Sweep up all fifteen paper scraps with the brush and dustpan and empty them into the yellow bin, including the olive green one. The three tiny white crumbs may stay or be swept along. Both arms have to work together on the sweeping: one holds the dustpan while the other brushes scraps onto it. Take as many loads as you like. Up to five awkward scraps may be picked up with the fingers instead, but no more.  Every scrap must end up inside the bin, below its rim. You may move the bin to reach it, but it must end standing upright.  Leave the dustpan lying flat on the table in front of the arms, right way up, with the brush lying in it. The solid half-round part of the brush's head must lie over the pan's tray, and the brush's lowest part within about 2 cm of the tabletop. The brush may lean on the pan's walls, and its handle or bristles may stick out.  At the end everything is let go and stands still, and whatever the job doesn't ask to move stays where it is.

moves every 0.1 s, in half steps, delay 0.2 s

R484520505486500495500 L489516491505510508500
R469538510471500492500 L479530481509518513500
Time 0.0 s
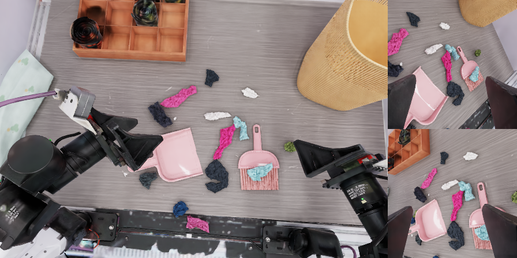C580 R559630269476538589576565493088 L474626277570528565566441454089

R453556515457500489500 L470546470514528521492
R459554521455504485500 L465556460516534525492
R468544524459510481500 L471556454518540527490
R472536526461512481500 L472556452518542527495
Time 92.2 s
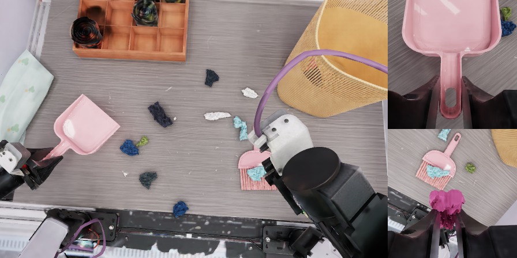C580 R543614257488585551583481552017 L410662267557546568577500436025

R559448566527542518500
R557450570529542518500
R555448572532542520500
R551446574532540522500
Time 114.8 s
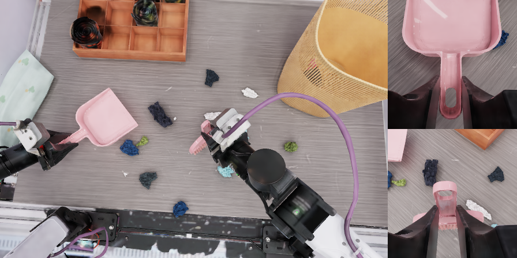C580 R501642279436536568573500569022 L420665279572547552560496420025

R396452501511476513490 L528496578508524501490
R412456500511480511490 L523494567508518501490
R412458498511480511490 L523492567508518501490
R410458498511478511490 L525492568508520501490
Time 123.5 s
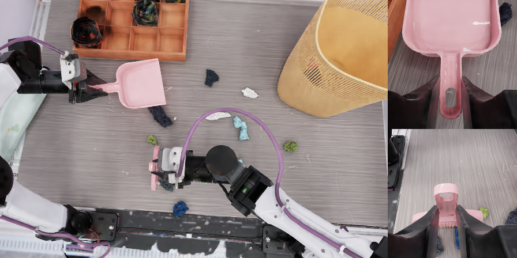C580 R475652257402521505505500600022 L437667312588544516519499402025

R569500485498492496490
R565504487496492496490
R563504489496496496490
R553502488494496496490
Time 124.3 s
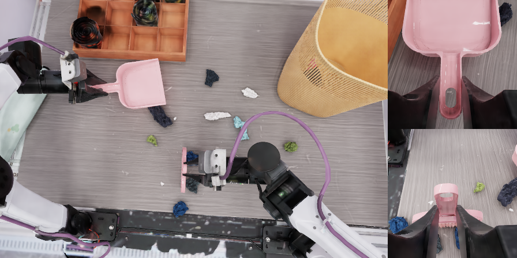C580 R493651256402522503503500600022 L437667312588544516519499402025

R484394505502500502490
R473394540506496504490
R473420566504494502490
R480466582498492496490
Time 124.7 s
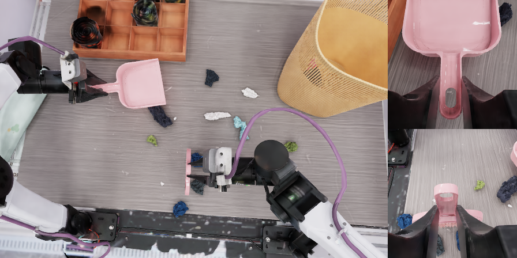C580 R492641257402521503503499600022 L437667312588544516519499402025

R486496587493490490490
R488494583493488492490
R486478577498486496490
R483472575500484498490
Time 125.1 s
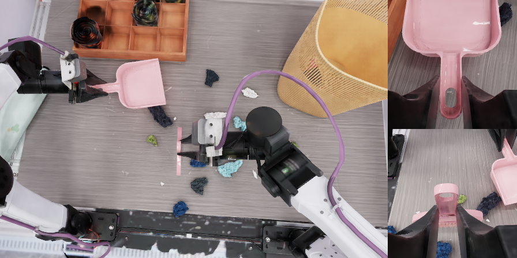C580 R488639271403524500500500600022 L437667312588544516519499402025

R486474577500484496490
R490480563498486496490
R494482557496486496490
R497486544494488496490
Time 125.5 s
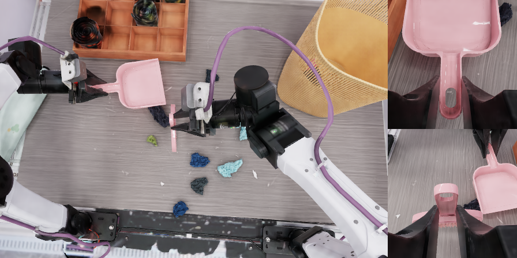C580 R484636285403525496495497600022 L437667312588544516519499402025

R495484542494488496490
R500486530494490498490
R504486522492492499490
R505484516492492499490
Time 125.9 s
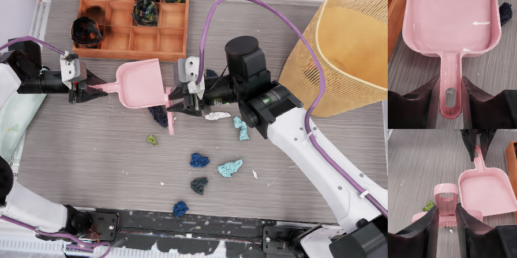C580 R482636294404526492491497600022 L437667312588544516519499402025

R503480516494492498490
R503480514494494498490
R505484510494494498490
R507486510492494499490
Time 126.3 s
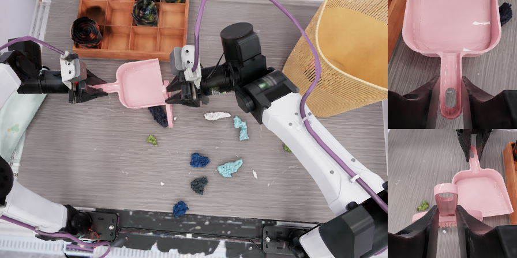C580 R481636298404527490489497599022 L437667312588544516519499402025

R507484512492494501490
R507484510492496501490
R508484501492496501490
R508482497492496501490
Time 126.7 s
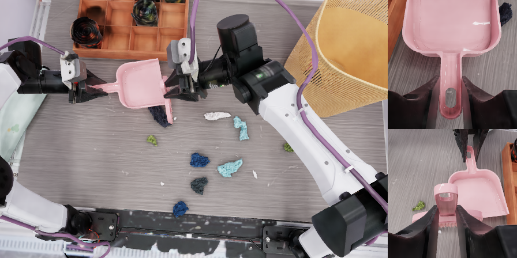C580 R480636300405528489488497599022 L437667312588544516519499402025

R508480495494496500490
R508480495494496502490
R510482493494496502490
R510482493494498502490
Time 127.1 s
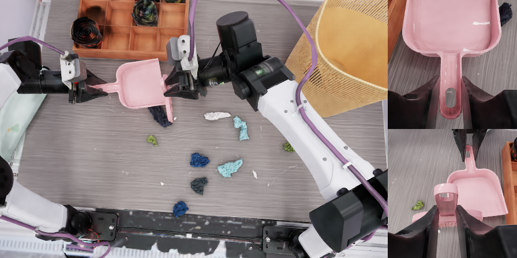C580 R480636301405528489488498599021 L437667312588544516519499402025

R508484495494498502490
R506488496
R502490496
R500494496
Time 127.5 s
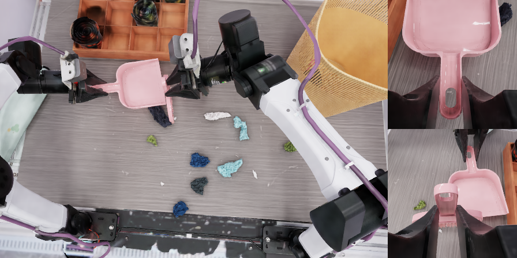C580 R481634300405527487487499599021 L437667312588544516519499402025

hold
hold
hold
hold
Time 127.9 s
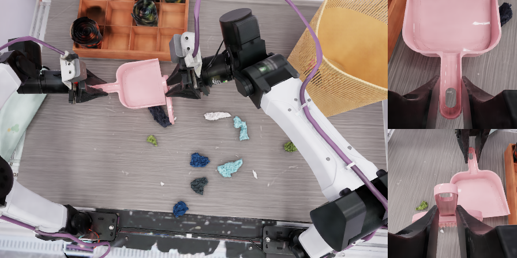C580 R481634300405527486486500599021 L437667312588544516519499402025

L480492477500502504490
L463486455499504508490
L454482441499504512490
L443482428497504514490
L440488420495506516490
L451496425495508512490
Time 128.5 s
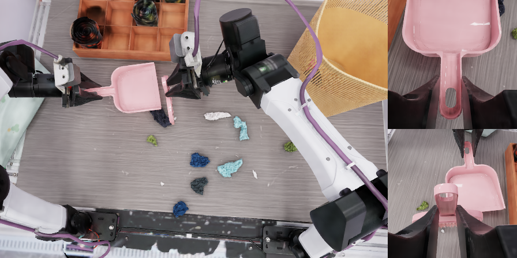C580 R481634300405527486486501599021 L432664307586548516518501402025

L452514425493508511490
L457530427493508509490
L472546444493506511490
L485554465495506514490
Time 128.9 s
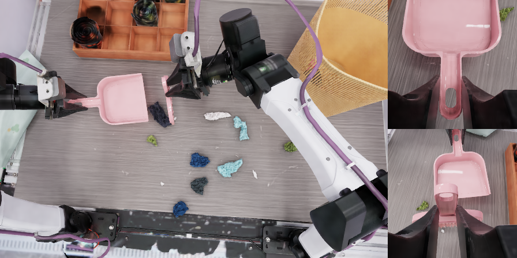C580 R481634300405527486486501599021 L425663297584552515517501401025

L497554484497506512490
L496554498503504510490
R506508498502506498490 L494546504502502506490
R512516495502512496490 L494542504
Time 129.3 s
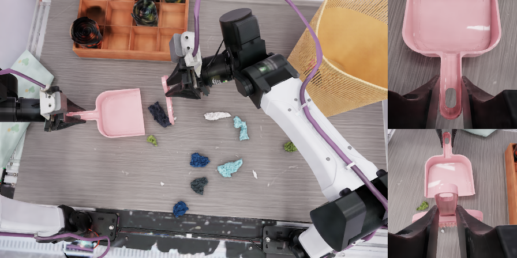C580 R481634300405526487486501599021 L423670292582556512515499401025

R515522491502514496490 L494534504
R515524491500516494490 L496532502
R514520497502516496490 L498530498
R512522499502516496490 L498528498494502500490
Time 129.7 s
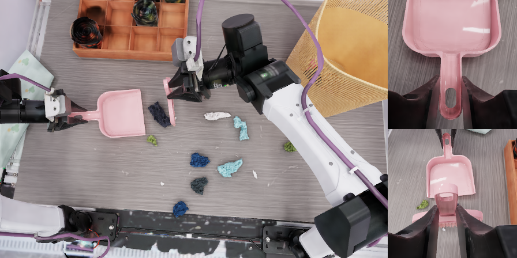C580 R483636299404527490490501599021 L423672293581557514515502401025

R514526497500516496490 L498528496492502501490
R514526497500514494490 L498528496492502501490
R510520499500512496490 L498526496492502501490
R508514501502510496490 L498524498494500500490
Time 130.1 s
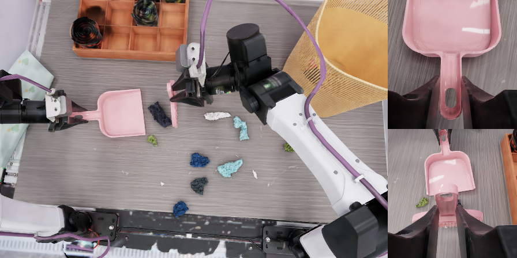C580 R484638298404528496496500600021 L423673293581557514515502401025

R506512502500508496490 L500524498494500500490
R506512500500506496490 L500524496494500500490
R506512498 L500522496494500500490
R506512498 L500514496
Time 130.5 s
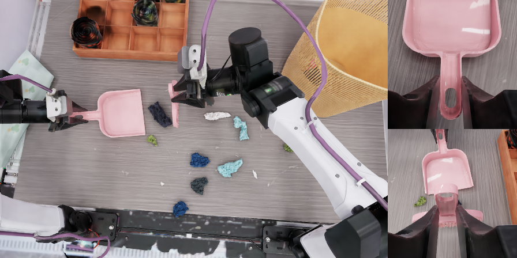C580 R485638298404529498498500600021 L423674293581557514515502401025

R504510498 L500506498
R502506500
hold
hold
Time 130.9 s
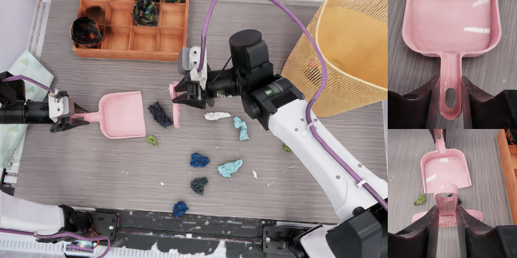C580 R485639298405530500500500600021 L423676293581557512515500401025

hold
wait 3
R498528498502498502490 L500502500
R496554496 L500504500
R494564498
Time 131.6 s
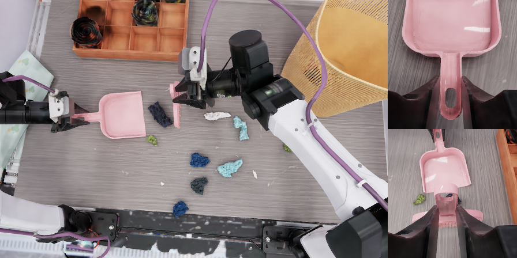C580 R485640298405530500500500600021 L423676293581557513515500401025

R492556503504498504490
R490540507504500504490
R492542505500500500490
R480538501494498498490
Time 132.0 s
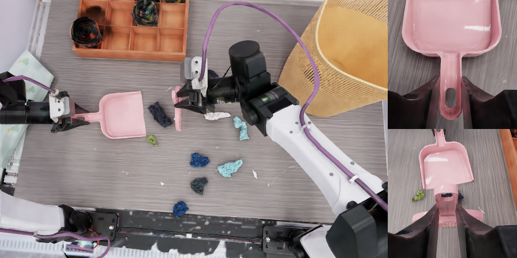C580 R486646297404529501500498600021 L423676293581557513515500401025

R466534502492494497490
R440534502492490497490
R420526504492488497490
R408514507496486496490
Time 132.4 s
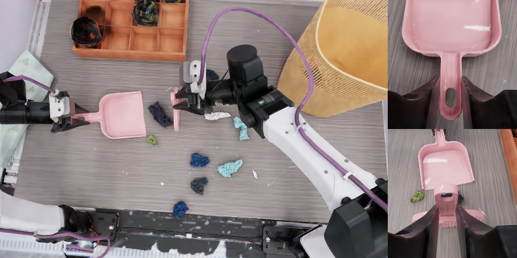C580 R483650296404529499498499600021 L423676293581557513515500401025

R406508505496486498490
R414510504496486496490
R424516503494488496490
R436518505494490494490
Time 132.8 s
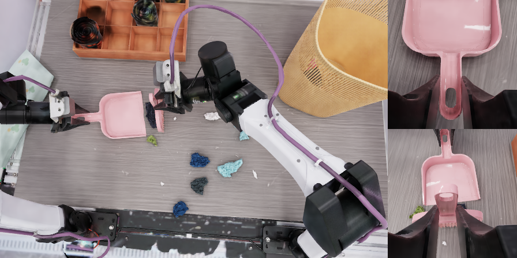C580 R469649297405528491490498600021 L423676293581557513515500401025

R444516504494492496490
R458512505496496496490
R468512504
R470514502
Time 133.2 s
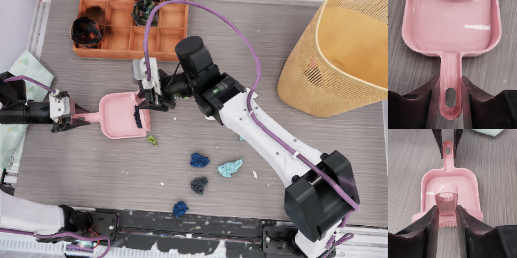C580 R461649297405528487486498599021 L423677293581557513515500401025

R468514504496502496490
R464516503496500496490
R462518499494500496490
R466514498494500494490
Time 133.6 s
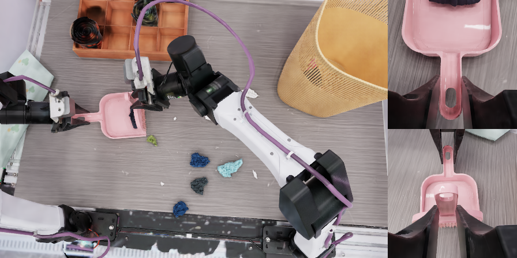C580 R458648296405529487486499599021 L423677293581557512515500401025

R472512498492500495490
R484496497491500493490
R494482494489498491490
R498458502494498494490
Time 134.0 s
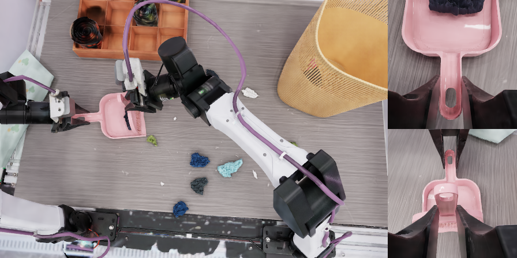C580 R454647295405529486485500599021 L423677293581557512515500401025

R501438508500500498490 L500498500
R503428512504500502490
R530448496502502500490
R557464484502506498490 L500496498
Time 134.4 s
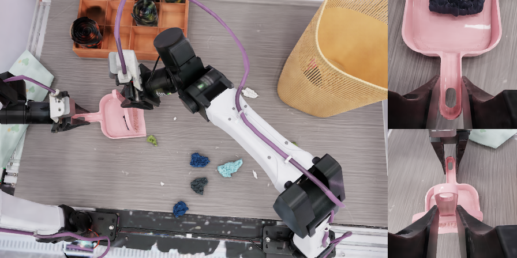C580 R454640296406530486485501599021 L423677293581557512515500401025

R580476468502510494490
R586480470504510496490
R571482481506510498490
R555490486506508498490
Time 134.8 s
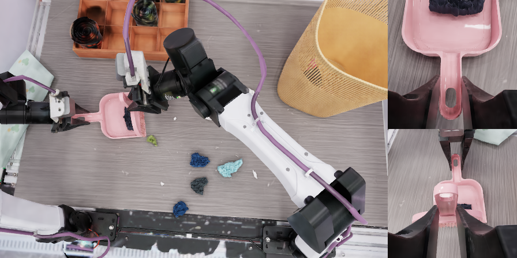C580 R463636291406532488489503599021 L423677293581558512515500401025

R544502493506506498490
R536506495506506496490
R532502498506504498490
R526498500508504497490
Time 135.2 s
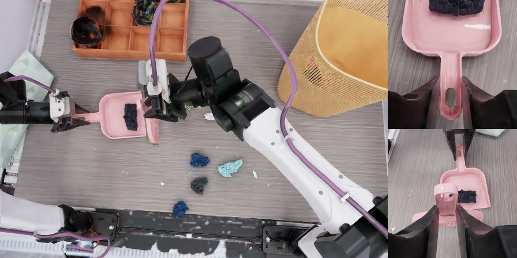C580 R471634287406533492492503600021 L423677293581558512515500401025

R524498500506502500490
R522500500506502498490
R522504500
R522504500504502498490
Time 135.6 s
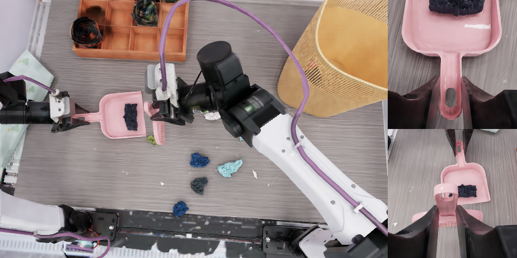C580 R474633286406534494494502600021 L423677293581558512515500401025

R518506499
R514504501
R508504503
R506506506
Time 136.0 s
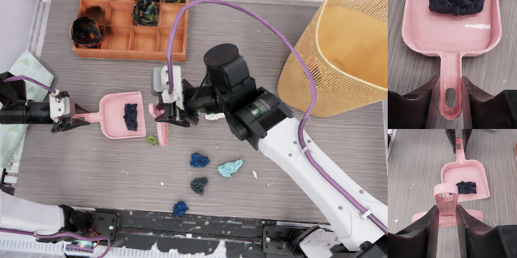C580 R476633285406534495495501600021 L423677293581558512515500401025

R506506506
R506506506
R506506506
R504506502
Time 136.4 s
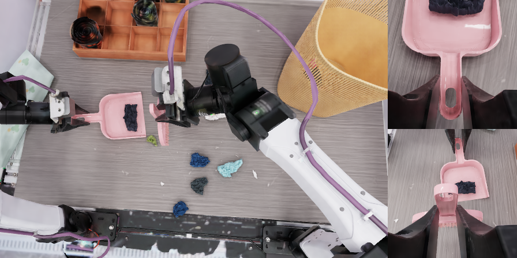C580 R477633286406534495495500600021 L423676292581558512515500401025

R502506500
R500504498
hold
hold
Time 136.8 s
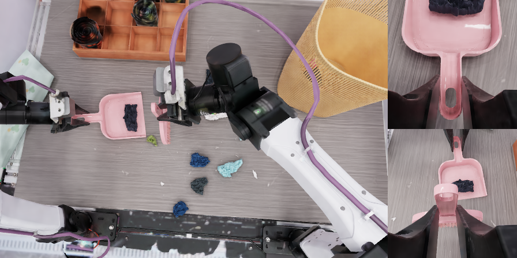C580 R477633286406534495495500600021 L423676292581558512515500401025

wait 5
L498468502502500494490
L496438502501500490490
L496422502503500488490
L498424478503490488490
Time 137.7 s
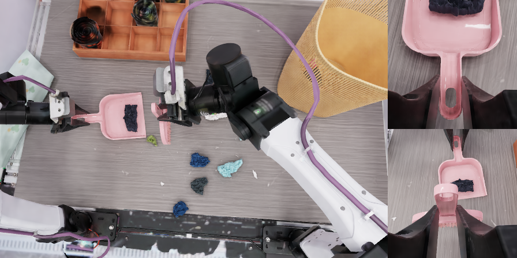C580 R477634286406535495495500600021 L423675292581557510514498401025

L506436445503482488490
L514454421501474490490
L520468410499470492490
L520484416497468492490
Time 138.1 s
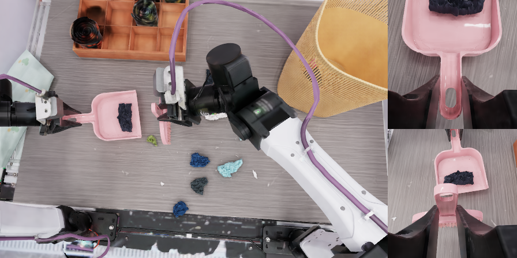C580 R477634286406535495495500600021 L422665286580557516519501402026

L514496423497466492490
L509512435499470492490
L508524443500476494490
L508536471500486498490
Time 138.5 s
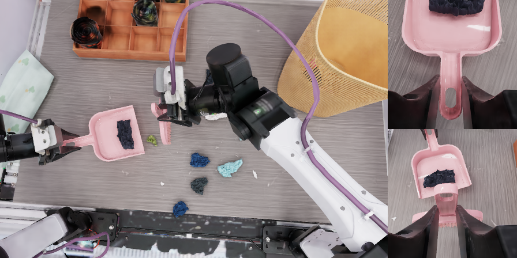C580 R477634286406535495495500600021 L424663270577558526532500405026

L508546495498492502490
L501550512
L497554516
L493548515
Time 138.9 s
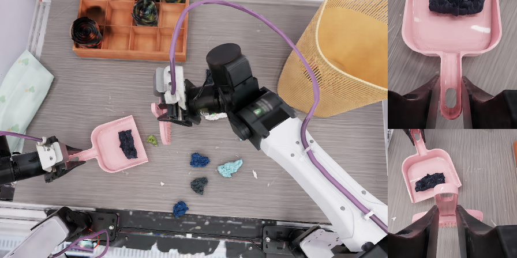C580 R477634286406535495495500600021 L426668265575559530537499407025

L493544513
R490510497500494502490 L495534512
R484518495500490504490 L497524510
R479522493498486506490 L497518510
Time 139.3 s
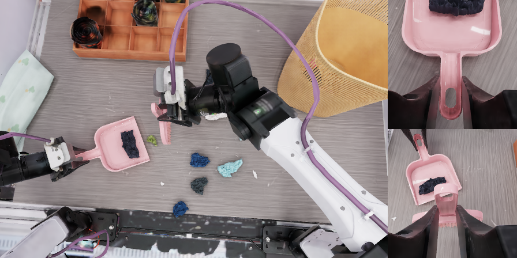C580 R477634286406535495495500600021 L425674265575559531538500407025

R475528492498484506490 L499516508
R475526488498482506490 L500514506
R475520486501482508490 L500514504
R475514484503482510490 L502514504
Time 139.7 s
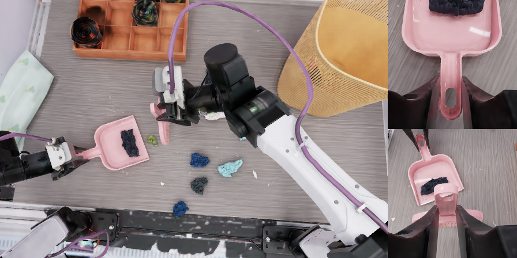C580 R476637286406534493493502600021 L425674266574560532538502408025

R473512482503480510490 L502514502
R475514482503482508490 L500508502
R479512483502484506490
R483506487502486506490
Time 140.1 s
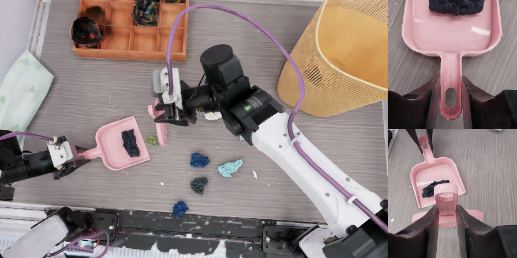C580 R474639286406532489489502599021 L425676266574559531538500408025

R485500487502488506490
R485500489502490506490
R485500491502490506490
R487502491502490506490
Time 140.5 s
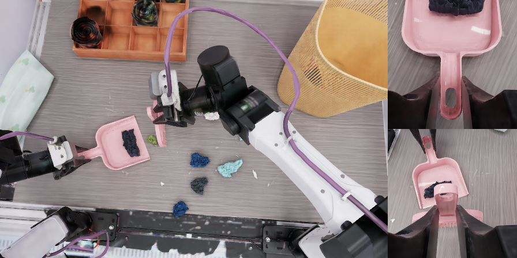C580 R474639285406532487487501599021 L425676266574559531538500408025

R489502491500492504490
R491500493500494502490
R496496496
R498494500
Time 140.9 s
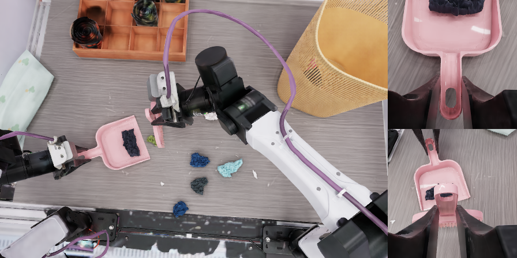C580 R472640284406530484484501599021 L425676266575559531538500408025

R500496502
R500496504
R500496504
R500496504
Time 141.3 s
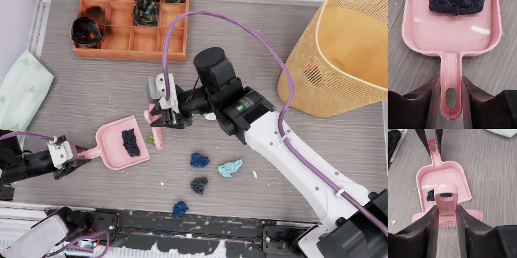C580 R472640284406530483482501598021 L425676266575559531538500408025

R500496504
R500496504
R500496504
hold
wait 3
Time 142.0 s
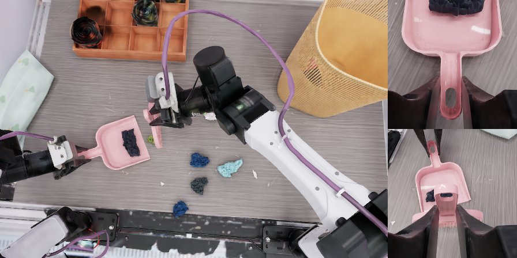C580 R472639284406529483482500598021 L425676266575559531538500408025

hold
hold
hold
hold
